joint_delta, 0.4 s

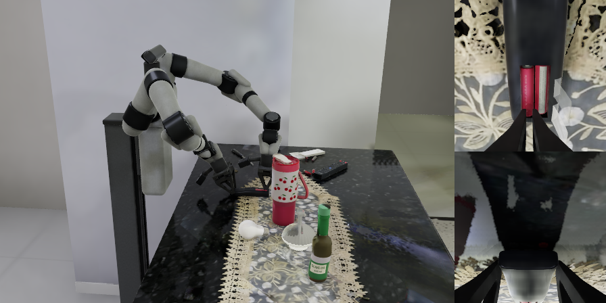R joints -60 51 -104 -135 -83 12 -70, 288 -45 22, 49 -2 -87, 4 100 0, 43. L joints -72 12 -81 -73 -25 -36 -65, 416 -55 41, -4 -1 -100, 5 100 -1, 5. Camera 438 -1755 800, -9 93 -34, 100 10 0

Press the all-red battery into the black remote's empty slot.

R500500500500500500500488 L476509504483516501490499
